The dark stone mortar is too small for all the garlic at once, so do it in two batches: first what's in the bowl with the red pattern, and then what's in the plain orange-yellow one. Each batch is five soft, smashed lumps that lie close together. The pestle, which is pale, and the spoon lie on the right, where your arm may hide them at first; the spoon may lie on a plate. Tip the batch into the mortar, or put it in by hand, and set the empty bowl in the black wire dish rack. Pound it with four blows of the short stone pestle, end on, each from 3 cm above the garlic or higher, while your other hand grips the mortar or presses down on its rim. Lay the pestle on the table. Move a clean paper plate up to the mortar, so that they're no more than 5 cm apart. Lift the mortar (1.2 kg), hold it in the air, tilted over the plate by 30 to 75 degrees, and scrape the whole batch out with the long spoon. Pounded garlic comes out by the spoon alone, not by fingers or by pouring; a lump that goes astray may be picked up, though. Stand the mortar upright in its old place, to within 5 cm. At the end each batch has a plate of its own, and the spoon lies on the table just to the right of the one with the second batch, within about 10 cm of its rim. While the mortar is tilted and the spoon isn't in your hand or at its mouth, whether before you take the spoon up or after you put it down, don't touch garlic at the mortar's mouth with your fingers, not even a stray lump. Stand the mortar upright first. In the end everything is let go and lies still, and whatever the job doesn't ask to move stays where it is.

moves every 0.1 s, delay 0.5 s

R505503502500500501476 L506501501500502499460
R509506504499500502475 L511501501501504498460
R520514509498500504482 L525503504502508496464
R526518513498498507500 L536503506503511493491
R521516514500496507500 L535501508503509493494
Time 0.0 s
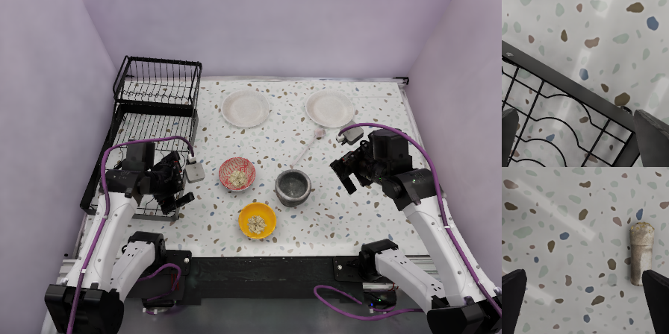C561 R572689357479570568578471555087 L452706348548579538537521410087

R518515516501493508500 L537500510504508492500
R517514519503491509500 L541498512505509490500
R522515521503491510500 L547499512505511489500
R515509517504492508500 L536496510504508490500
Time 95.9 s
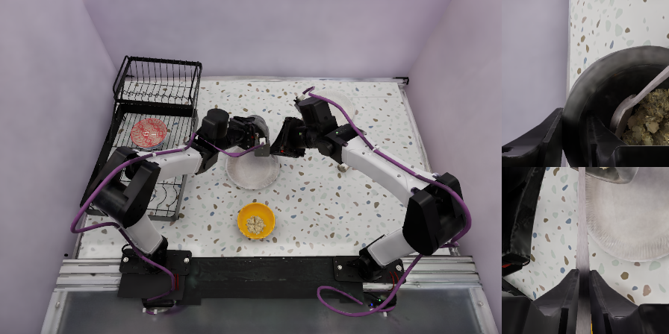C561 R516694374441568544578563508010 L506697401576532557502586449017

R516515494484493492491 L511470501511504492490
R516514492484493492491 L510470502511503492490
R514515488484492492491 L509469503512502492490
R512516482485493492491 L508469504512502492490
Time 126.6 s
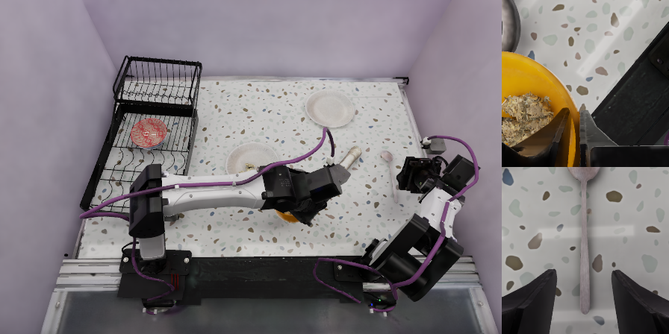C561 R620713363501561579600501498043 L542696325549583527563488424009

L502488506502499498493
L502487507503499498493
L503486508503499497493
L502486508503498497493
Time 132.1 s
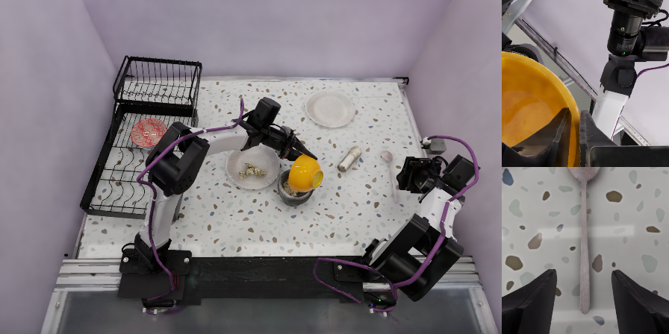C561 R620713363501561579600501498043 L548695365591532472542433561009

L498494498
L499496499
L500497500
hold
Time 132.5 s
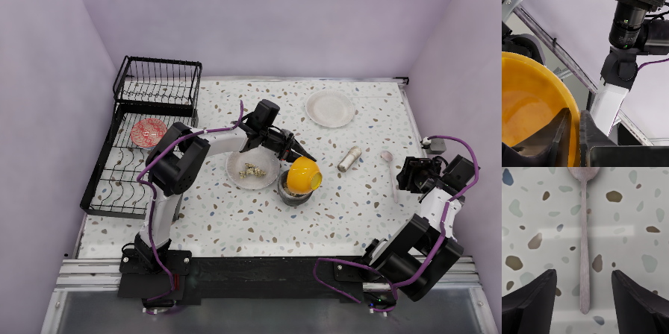C561 R620713363501561579600501498043 L547695362590528468543436564009

hold
hold
hold
hold
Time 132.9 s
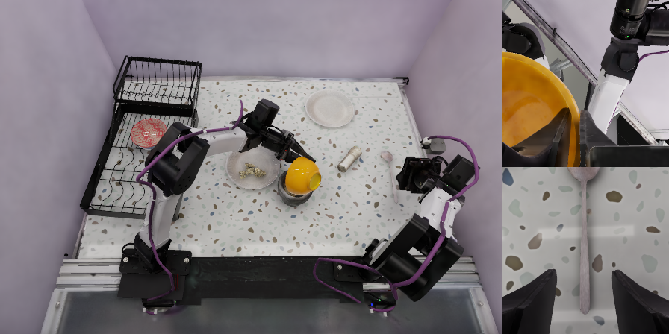C561 R620713363501561579600501498043 L547693362590527466543436564009

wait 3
L501497500502500501493
L502493499504500503493
L502482496508501506493
L502471495514502508493
L493466494519503511493
L484469493522504514493
L469486492521503518493
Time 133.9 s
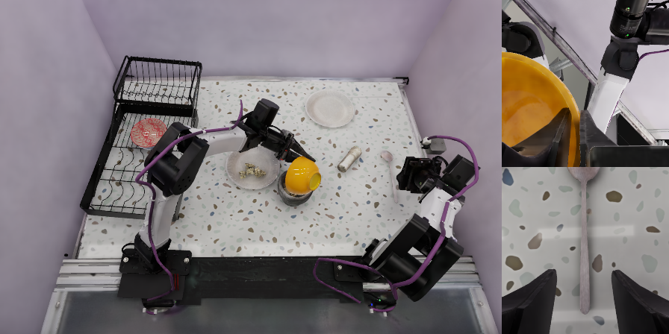C561 R620713363501561579600501498043 L546694361590527465544437564009

L458501494520502521493
L463512494514502519493
L459515501514501518493
L456513505516501516493
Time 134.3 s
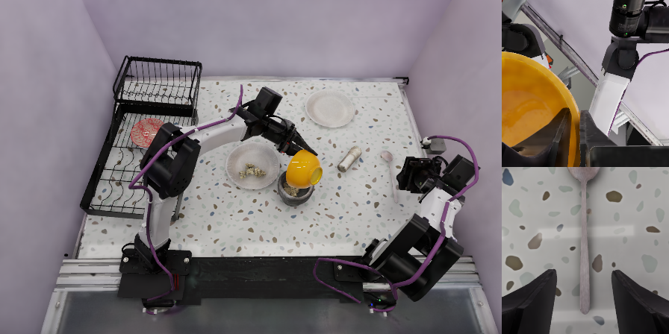C561 R620713363501561579600501498043 L546684363588536469548432556009

L458511505516501515493
L455507505517501514493
L453507504518502515493
L457511503515502515493
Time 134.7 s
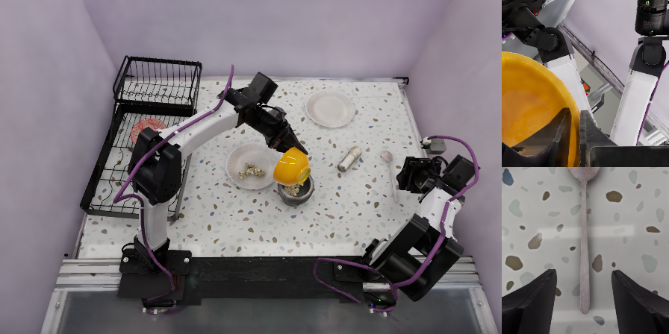C561 R620713363501561579600501498043 L537679360581553474559431543009

L454515504515502516493
L452519504515502517493
L455521503513502517493
L452522503513501517493
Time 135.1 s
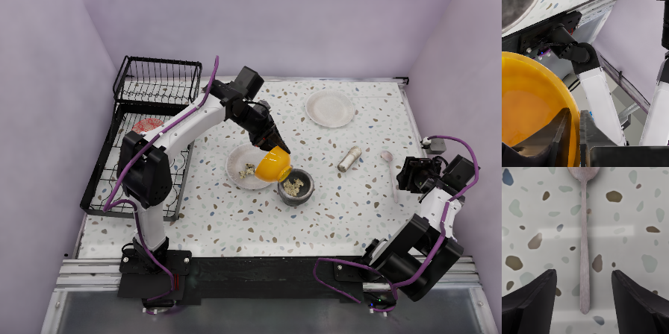C561 R620713363501561579600501498043 L525679362574565484566433534009

L451522504514501518493
L454523504513501517493
L453522505514501517493
L452522506515502518493
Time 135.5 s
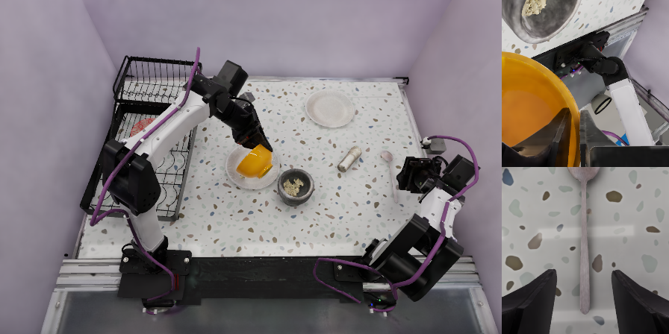C561 R620713363501561579600501498043 L511679364566575496574436522009

L455522506513502517493
L453521508514502518493
L451522509514502518493
L454522508513501517493
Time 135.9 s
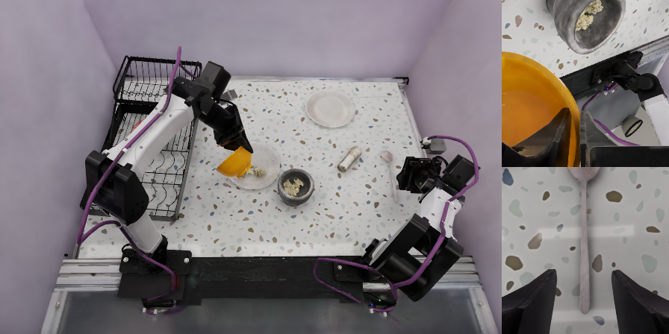C561 R620713363501561579600501498043 L500680364558581506580442515009

L453520510514501518493
L452519513516502518493
L456518514515502517493
L454518515516501517493
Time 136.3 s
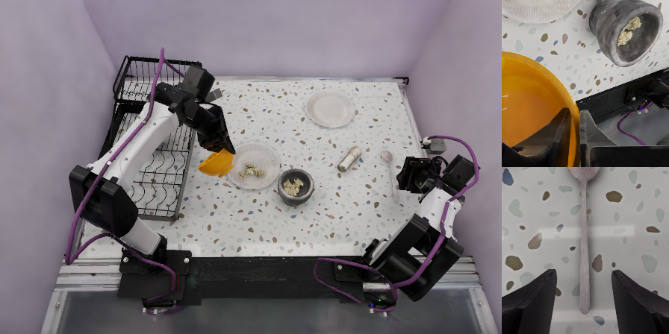C561 R620713363501561579600501498043 L488683365549585518586450507009

L453517516517501518493
L456517516515502517493
L454515517516501517493
L452515518517502518493
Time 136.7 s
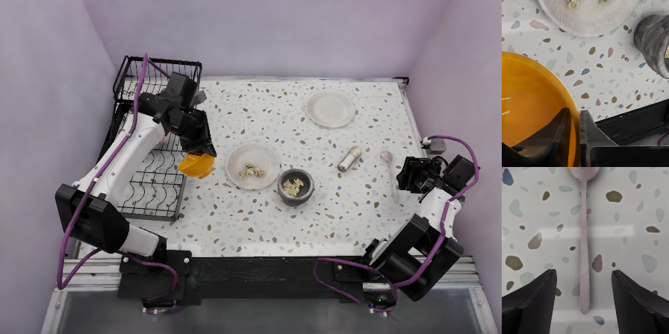C561 R620713363501561579600501498043 L474685365538588530592460502009

L456515517515502517493
L454513517516502518493
L453512519517502518493
L456513519516501517493
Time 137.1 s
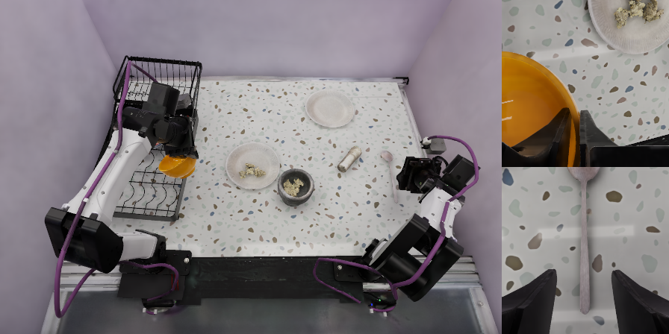C561 R620713363501561579600501498043 L462688366528586542596470498009

L453512519516501518493
L453510521517502519493
L457510520515502517493
L458515519515502517493
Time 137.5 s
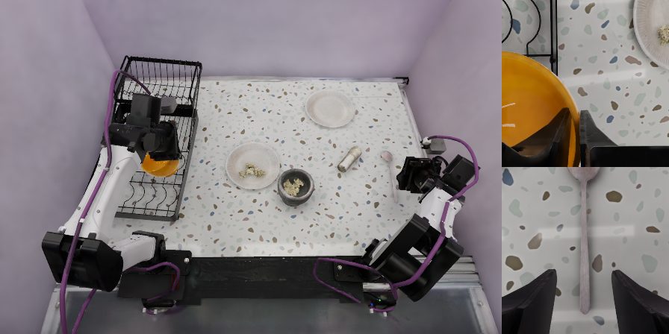C561 R620713363501561579600501498043 L450690367519582554598482494009

L460518521515503516493
L465527520513503514493
L471530520512503512493
L483519520509504509493
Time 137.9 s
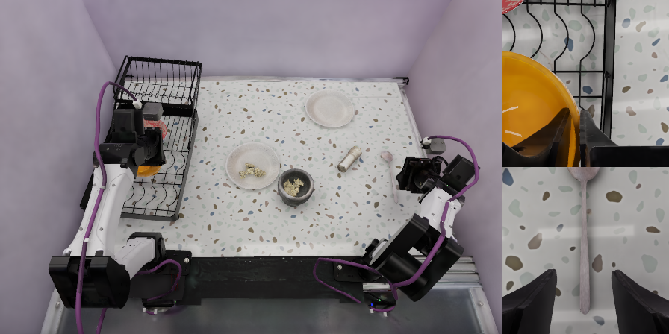C561 R620713363501561579600501498043 L437694369508575566600495494008

L491517519508504507493
L495514518507503506493
L496521515505502505493
L497521511503501504493
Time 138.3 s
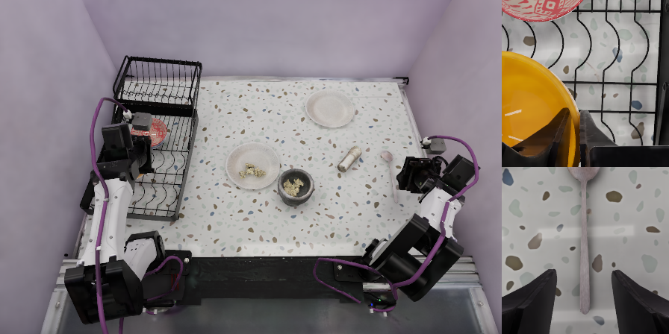C561 R620713363501561579600501498043 L426702370499569573600506495008

L498517510503501504493
L499513510503501504493
L499512509502500504493
L500512508501500504493
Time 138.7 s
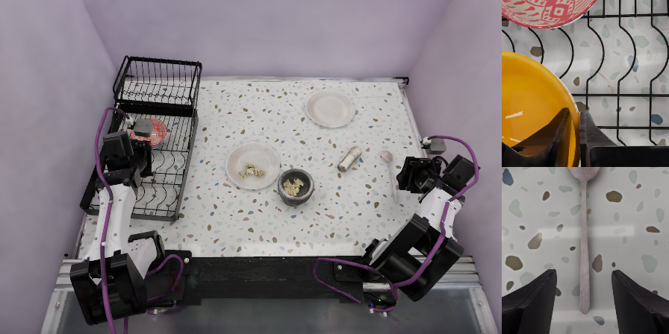C561 R620713363501561579600501498043 L424708372499564576599510493008

L499513507501499504493
L498515505501499504493
L498516504500498503493
L497512505500498503493
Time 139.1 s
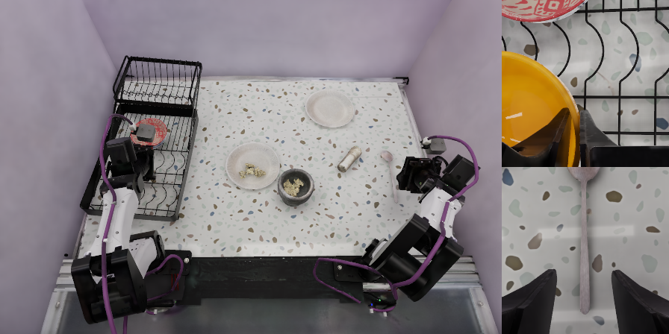C561 R620713363501561579600501498043 L424712372499563577599510493008

L496508506501498503493
L495506507501498503493
L495507506500498503493
L495507505500497503493
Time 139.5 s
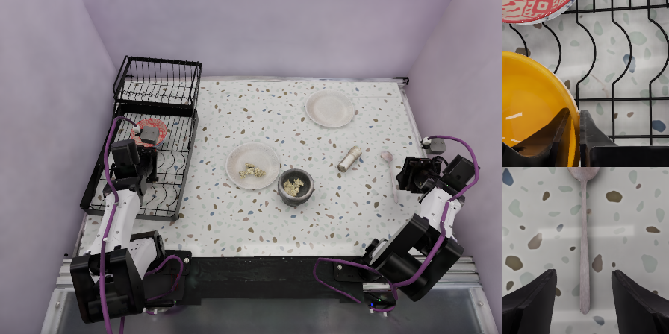C561 R620713363501561579600501498043 L426715372500563578599511491008

L495507505500497503493
L496506504500498502493
L497502503
L498499503
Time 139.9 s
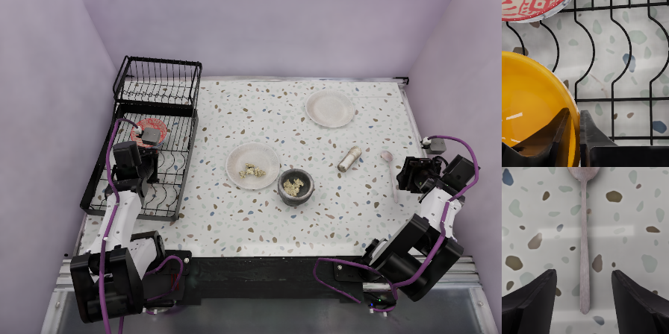C561 R620713363501561579600501498043 L426715372500562578599511491008

L499499501
hold
hold
hold
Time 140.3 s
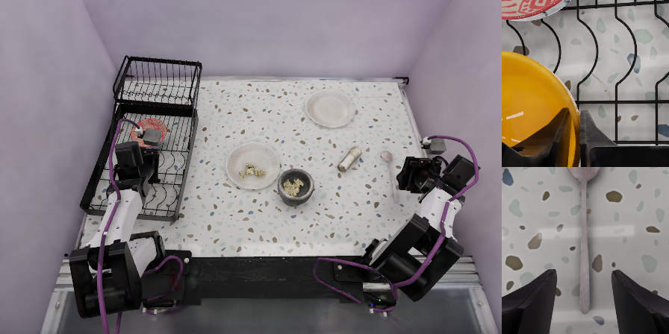C561 R620713363501561579600501498043 L425717373498563578599513492008

hold
hold
R500500500499500500520 L501501499499500500529
R500500500500500500520 L500501499499500500529
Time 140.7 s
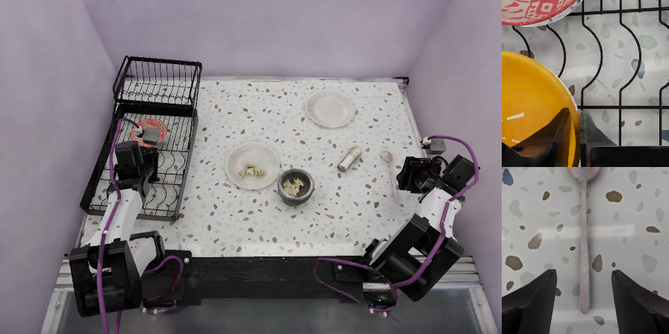C561 R620713363501561579600501498043 L425717374497562579599514493008

R500500500500500500514 L500500499499500500526
hold
hold
hold
hold
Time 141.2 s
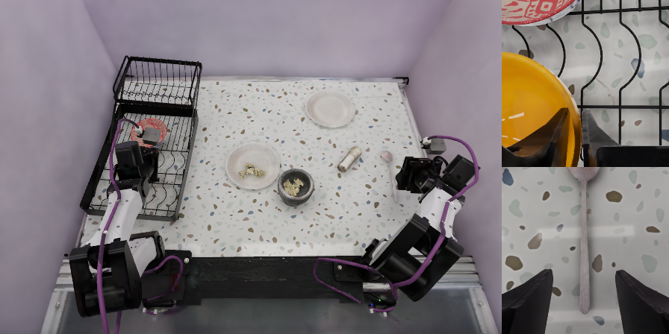C561 R620713363501561579600501498055 L425717374497562578599514493023

R497500502499502500500 L501497499
R493500505499504500500 L501492499
R484499511498511500500 L503480500
R474498517499516500500 L504467502
R469497520499522500500 L510456503
R471501519499528501500 L514455501502501500500
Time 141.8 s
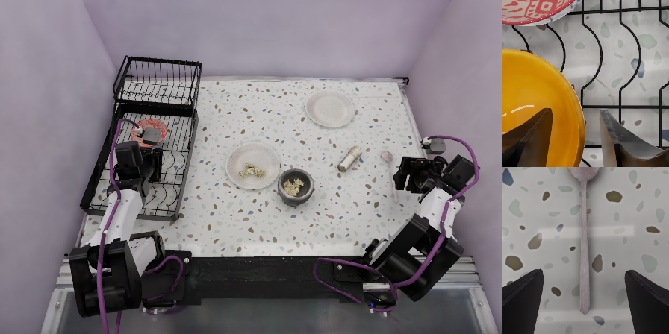C561 R620713363502561579600501497062 L425717374497562578599514493036

R484504513498528502500 L513469497
R487504513499530501500 L519477495498502499500
R487502516499532500500 L526481493497503498500
R488496518501529499500 L527481495498503498500
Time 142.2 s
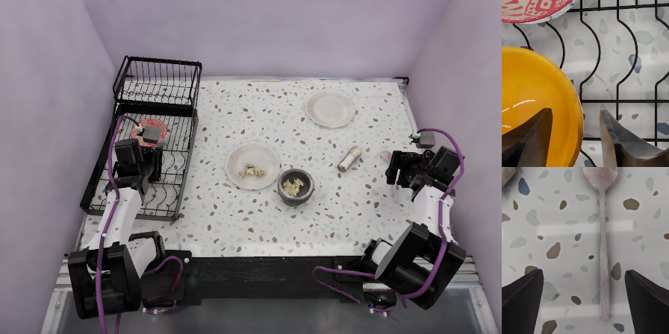C561 R613712368505563577600500494062 L425713373497563577599514492036

R486489522503527499500 L531481496499504498500
R490489518503529499500 L532483496499503498500
R488492516501529499500 L537485496499504498500
R482495515500527499500 L542487496499505498500
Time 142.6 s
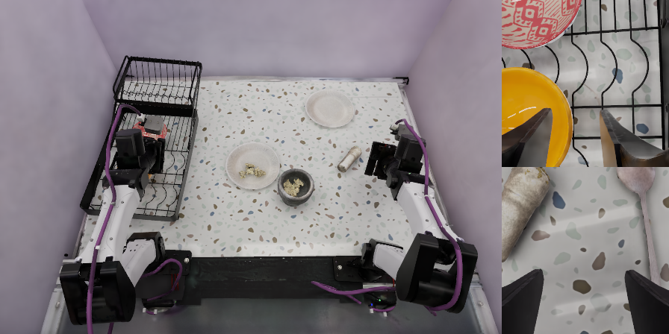C561 R601715372519568571597499475062 L432703373501563578598514488036

R484497512500527499500 L540490497499504498500
R485497511500527498500 L540492498499503498500
R493497505500522498500 L527492500
R502497498500517497500 L528491501501501498500
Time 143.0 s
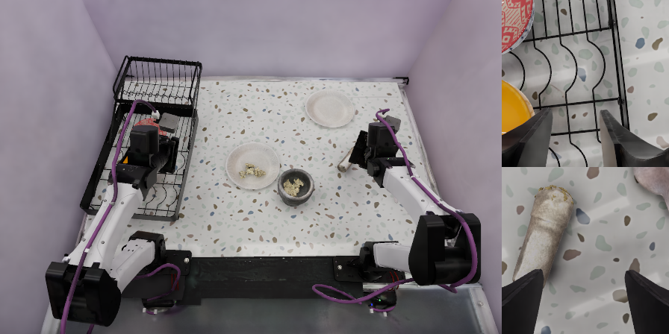C561 R593713379530568567592499460062 L443700372508564577597512480036

R510498492500512497500 L531491501501502498500
R511497492500509496500 L540490501502504498500
R510496495500506496500 L533490503502503498500
R509496497500505496500 L532490504502502497500
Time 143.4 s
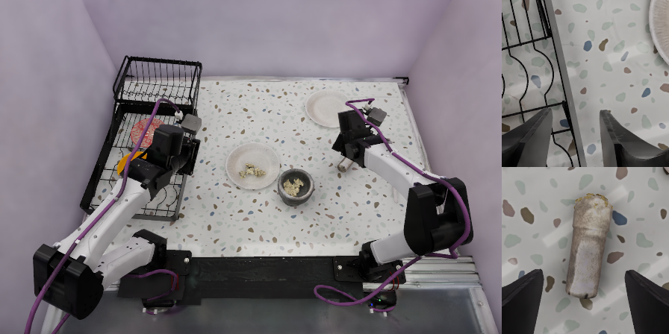C561 R584713386541569560583500444062 L458699370517565574595510470036

R507496498500503497500 L535489506503502496500
R504497499500502498500 L544488505503504496500
R502499499 L537488505504504496500
L537488506504503495500
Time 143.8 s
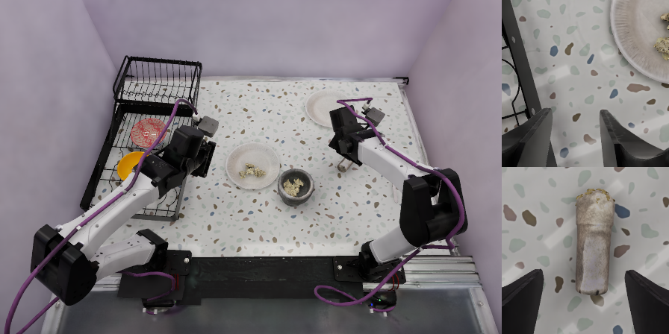C561 R583713386546570555577500437062 L468699368521567571592510463036

L538488507504503495500
L547488506503505495500
L539488505503504495500
L539488505503504494500
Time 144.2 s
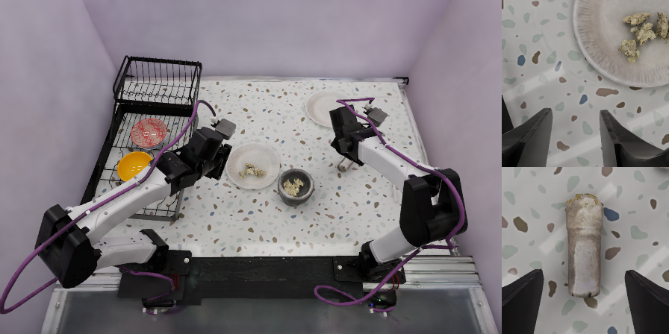C561 R585712385550568554575498434062 L481700367527569568589509456036

L540488505503504494500
L549488505503506494500
L541489504503505495500
L541490504503505495500
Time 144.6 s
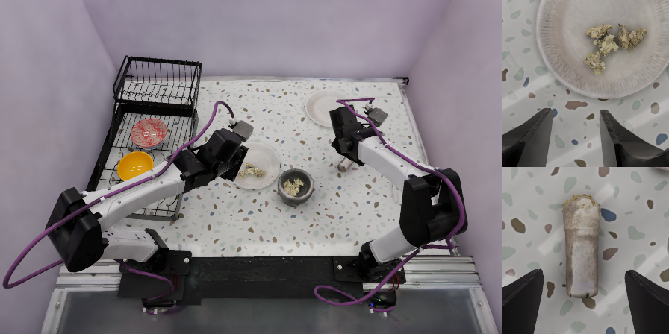C561 R585712385550568554575497434062 L490701366531568566587508451036

L543489503503505494500
L549489503502506494500
L542490502502505494500
L536490503501505495500
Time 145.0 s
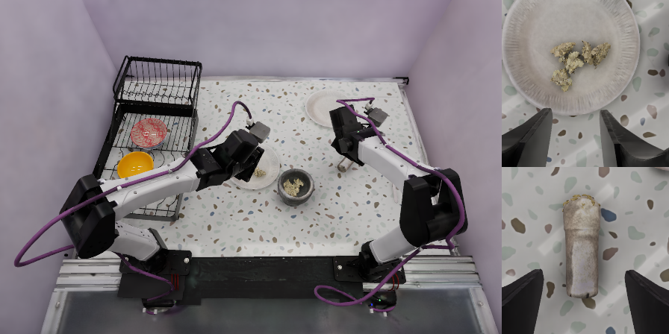C561 R585712385550568554575497434062 L503701366537568563583506444036

L532489503501504495500
L532488502501505495500
L530491500501505495500
L525492500501504495500
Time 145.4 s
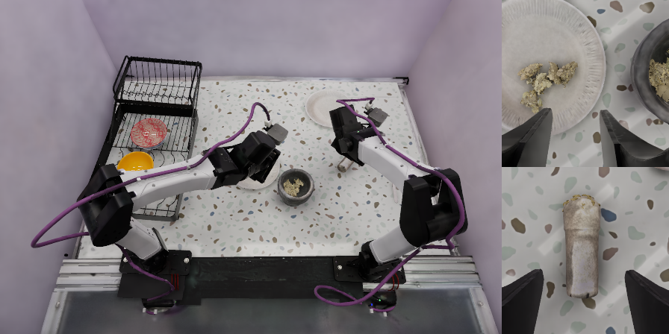C561 R585712385550568554575497434062 L514702365542568561579505439036

L522491501501504496500
L521490501501503496500
L521490501501503496500
L520491501501503496500
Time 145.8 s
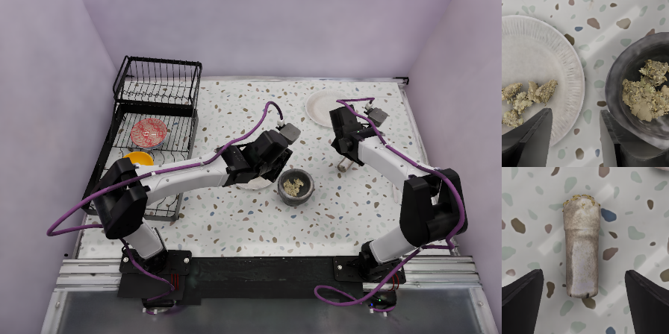C561 R585712385550568554575497434062 L520701366545567559578504437036

L519492501501503496500
L516492501501503496500
L514491501501502496500
L512490501501502496500
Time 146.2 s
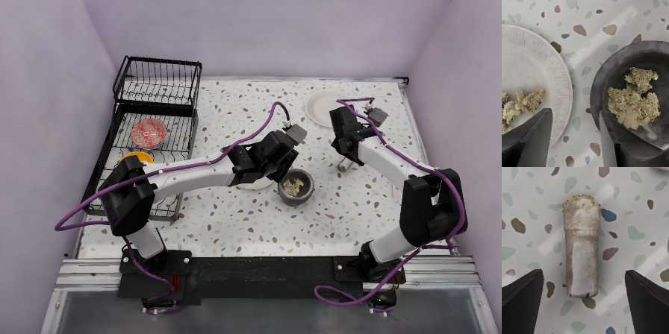C561 R585712385550568554575497434062 L524702365547567558576503435036

L512490502502502496500
L511490502502502496500
L511491502501502496500
L509492502501501497500
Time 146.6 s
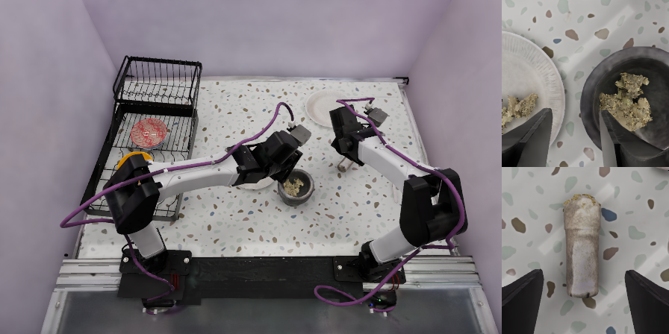C561 R585712385550568554575498434062 L527702365547567557575503434036

L506494501
L503498500
hold
hold
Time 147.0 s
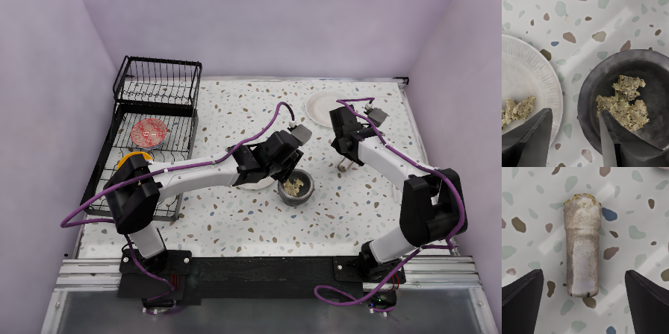C561 R585712385550568554575498434062 L528701365549566557575502434036

hold
hold
hold
R500503501 L500501501500503501500
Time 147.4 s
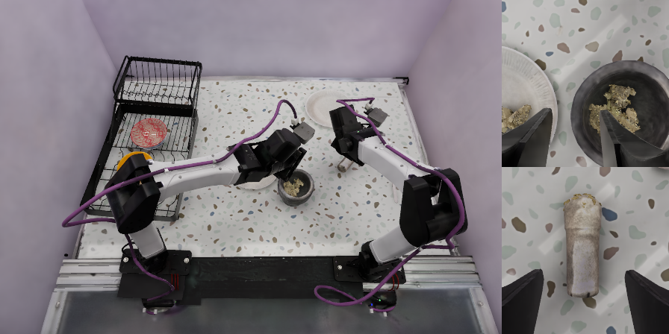C561 R585712385550568554575498434062 L530699365551564557574500433036

R500507501 L501501501500505500500
R500516501 L504502502500511500500
R501525500500499499500 L507503502501517500500
R502533498 L508504505501522501500
R503540494 L508506505501525501500
R503539494 L508509503501525501500
R502535495 L509508502501523500500
R502533495 L508510501501518499500
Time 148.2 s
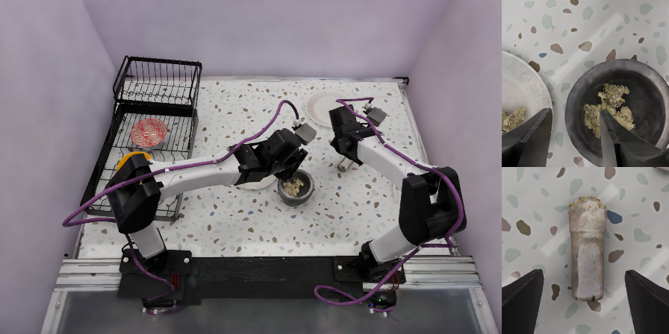C561 R585713387549568555575499434062 L532700365554564554570500429036

R502533495 L506514501501512499500
R503525494 L503519501502508499500
R503516493 L500524501501505499500
R503508494 L496527500500503501500
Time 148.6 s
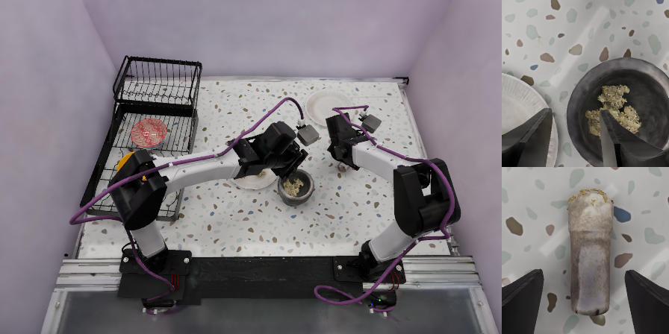C561 R585723387549568554575498434062 L533702366563566542555500417036

R503506493 L493529499
R504507491 L493525500
R504508489 L492522500
R504507490 L492521500
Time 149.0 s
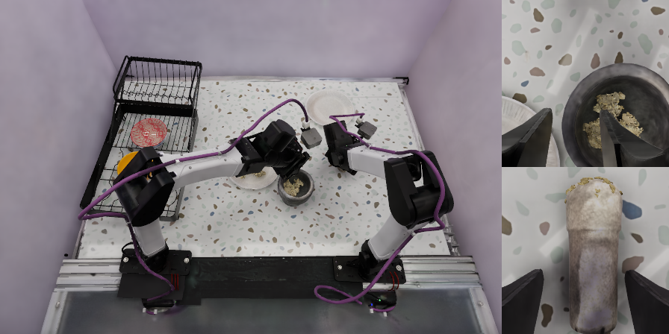C561 R585730387549568555575499434062 L537705366568564535546500411036

R503504493 L492521499
R501500498 L491522499
L491522499
L491519499
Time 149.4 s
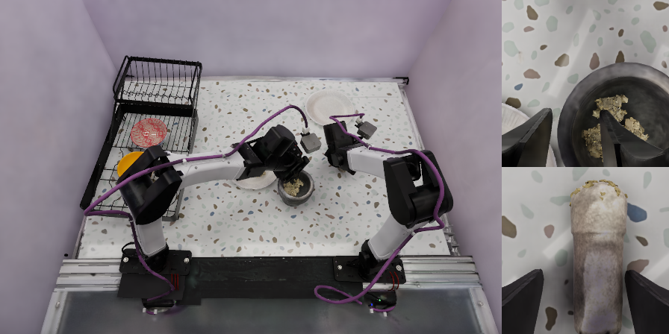C561 R585731388549567556575500434062 L537710366569564534545500411036

L491516499
L491513499
L490513499
L490513498
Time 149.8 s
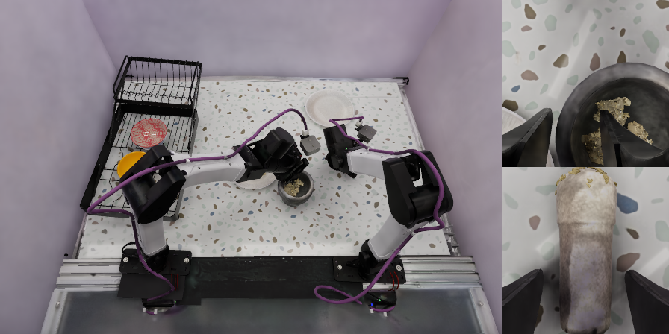C561 R585732386549568554576497435062 L537713367569563534545500410037

L491512498
L494506499
L498502499
hold
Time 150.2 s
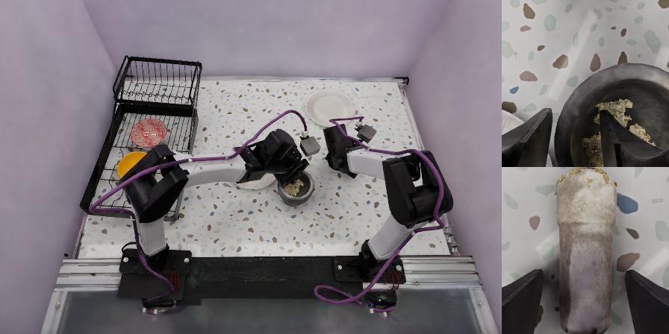C561 R585732386549568554576497435062 L537714367570563535544500410037

hold
hold
hold
hold
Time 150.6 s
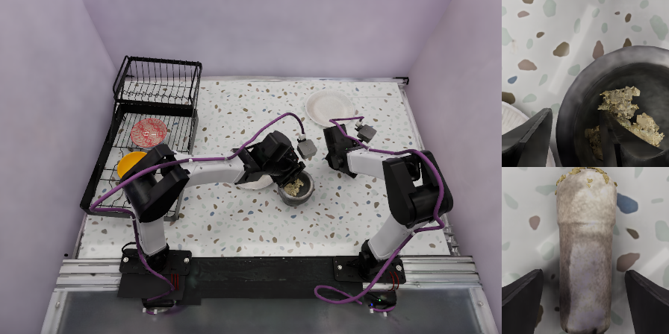C561 R585732386549568554576497435062 L535717366568565533544500410037

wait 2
R501500499500500500460 L500499500500500499464
R501500499500500500460 L500499500500500499464
R501500499500500500460 L500499500500500499477
R500500500500500500466 L498501500501500501482
R500500500500500500466 L498501500501500501482
R500500500500500500466 L498501500501500501482
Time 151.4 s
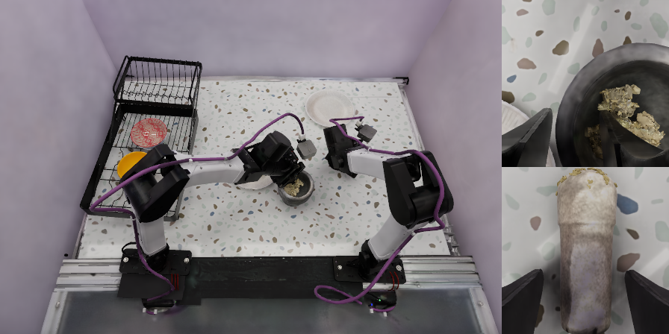C561 R585732386549568555576498435051 L535717366568565533544500410024

L498501500
L498501500
R501496500 L498501500
R502492500 L498501500
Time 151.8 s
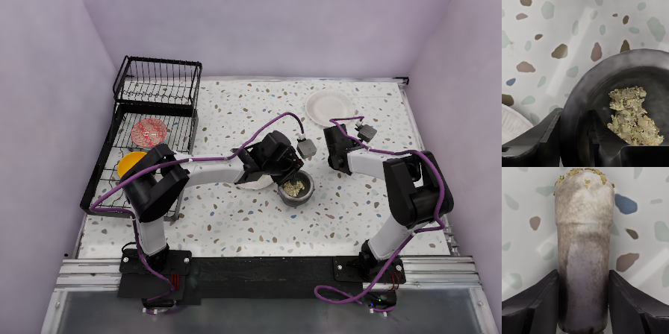C561 R585732386549568554575498434035 L535717366569564533543499410019

R504479501 L498501500
R504467504 L498501500
R503455506502500504490 L498501500
R502447510502502507490 L498501500
R497448508501503512490 L498501500
R493454502499504515490
R487466492495506520490
